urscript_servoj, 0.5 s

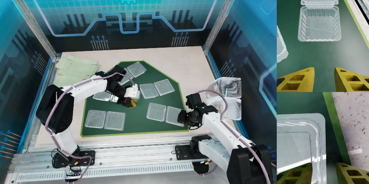R joints 6 55 23 -43 -3 25, 167 -279 19, 25 8 -97, -28 -95 -15, 29. L joints -35 105 74 -42 42 65, 250 -8 105, -21 -66 -72, -95 30 0, 25. Camera -136 -6 824, 53 -3 -85, -6 -100 0
servoj([0.1019, 0.9520, 0.3941, -0.7490, -0.0479, 0.4301]) # right
rq_move(175) # right
servoj([-0.6156, 1.8279, 1.2846, -0.7275, 0.7320, 1.1423]) # left
rq_move(186) # left

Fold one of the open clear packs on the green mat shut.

servoj([0.0978, 0.9576, 0.4132, -0.7251, -0.0566, 0.4152]) # right
rq_move(173) # right
servoj([-0.6156, 1.8278, 1.2846, -0.7275, 0.7307, 1.1422]) # left
